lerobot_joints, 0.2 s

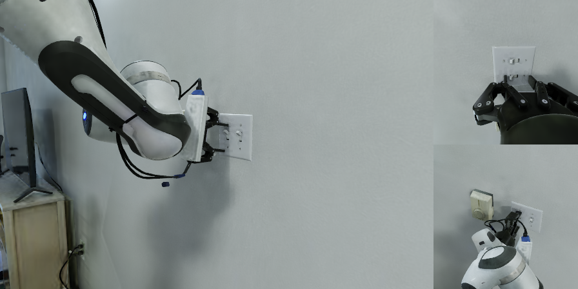R joints -4 18 21 -99 -130 153 39, 793 194 481, 98 -6 -17, -17 1 -98, 61. Camera 239 -324 563, 71 69 -13, 70 -72 1
{"j1.pos": -3.5, "j2.pos": 17.9, "j3.pos": 21.0, "j4.pos": -99.0, "j5.pos": -129.8, "j6.pos": 153.4, "j7.pos": 39.4, "grip.pos": 69}

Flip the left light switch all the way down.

{"j1.pos": -3.6, "j2.pos": 18.3, "j3.pos": 21.2, "j4.pos": -99.1, "j5.pos": -130.4, "j6.pos": 152.9, "j7.pos": 39.8, "grip.pos": 70}
